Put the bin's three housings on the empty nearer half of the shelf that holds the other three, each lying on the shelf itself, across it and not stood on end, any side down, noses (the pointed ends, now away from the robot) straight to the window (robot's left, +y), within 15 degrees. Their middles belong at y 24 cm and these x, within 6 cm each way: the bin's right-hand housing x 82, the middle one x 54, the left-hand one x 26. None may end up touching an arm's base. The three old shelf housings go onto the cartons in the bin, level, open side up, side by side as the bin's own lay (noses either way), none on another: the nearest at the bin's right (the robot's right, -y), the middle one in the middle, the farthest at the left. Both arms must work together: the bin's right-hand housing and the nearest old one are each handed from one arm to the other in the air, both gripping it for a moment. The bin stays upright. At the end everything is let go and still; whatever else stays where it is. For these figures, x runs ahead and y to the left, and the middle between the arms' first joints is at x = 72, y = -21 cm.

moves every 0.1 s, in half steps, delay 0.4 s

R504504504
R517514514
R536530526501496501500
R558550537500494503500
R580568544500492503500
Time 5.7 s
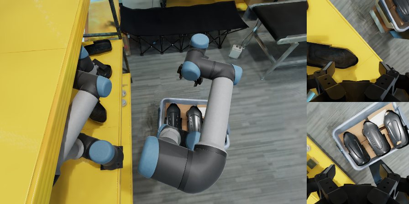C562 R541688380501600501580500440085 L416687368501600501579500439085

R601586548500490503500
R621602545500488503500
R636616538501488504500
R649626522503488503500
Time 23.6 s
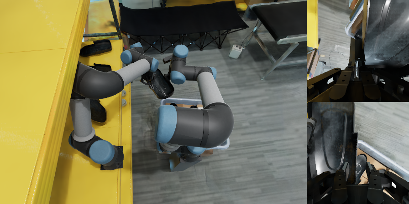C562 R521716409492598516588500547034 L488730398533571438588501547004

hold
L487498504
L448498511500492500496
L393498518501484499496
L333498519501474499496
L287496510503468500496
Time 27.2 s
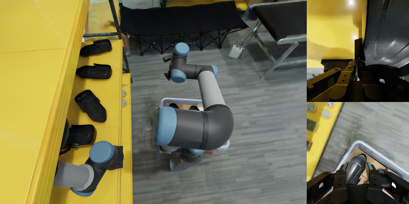C562 R521715409492598515588500548034 L368744302571570505493500600004

L506508500
L513516498
L517522497
L518522496
L520522497
L520524497499502499496
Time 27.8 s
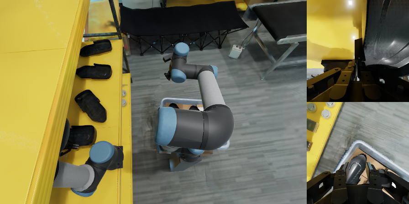C562 R521715409492598515588500548034 L369745301571571506492500600004

L518524498
L518522498
L516518498
L511514500
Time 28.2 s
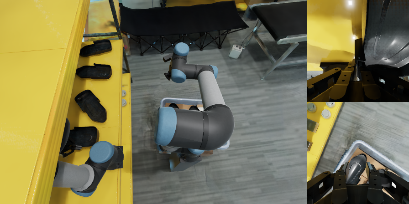C562 R521715409492598515588500548034 L372749300570571506492500600004

L506508500
L504504501
L503502500500500500530
L503500500500500500530
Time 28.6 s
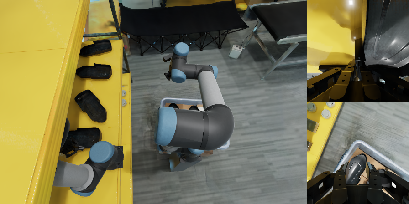C562 R521715409492598515588500548034 L375752300571571505493500600004

L496492501500500500530
L489484503499500499518
L465458508500500500506
L446434509
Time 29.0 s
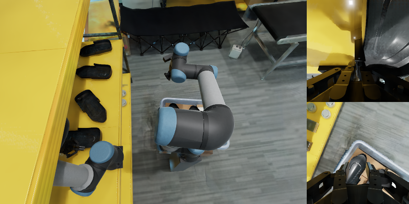C562 R521715409492598515588500548034 L375753300570571505493500600010

L428414511
L425410511
L451442508
L477474503
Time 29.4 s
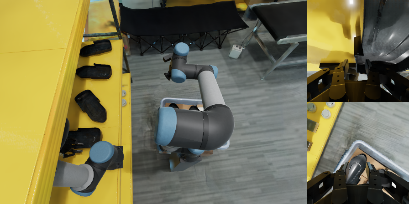C562 R521715409492598515588500548034 L372748301571570505493500600034

hold
hold
hold
L492502509500504503500
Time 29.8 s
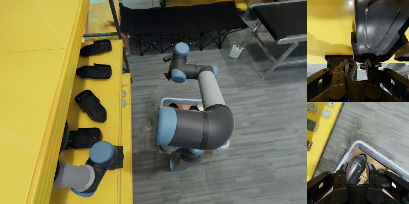C562 R521715409492598515588500548034 L362735302571570505493500600034

L475504531500516508500
L451510567502534518500
L433512608505550527500
L427514649506562534500
L434514685509570537500
L452512713512574537500
L475508727515572537500
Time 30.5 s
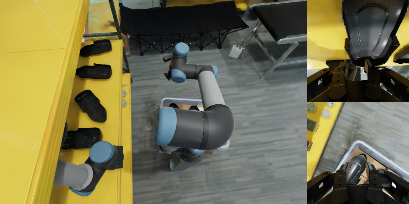C562 R521715409492598515588500548034 L356736309566575497506499600034

L499502725516566532500
L518498705516556530500
L529496665513544521500
L525498606509528514500
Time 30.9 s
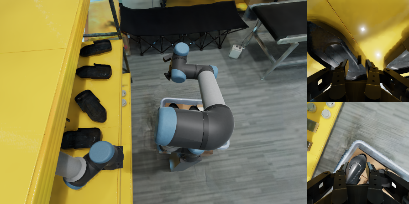C562 R521715409492598515588500548034 L345738342541588478547500588034

L513500549504514504500
L504502513
hold
hold
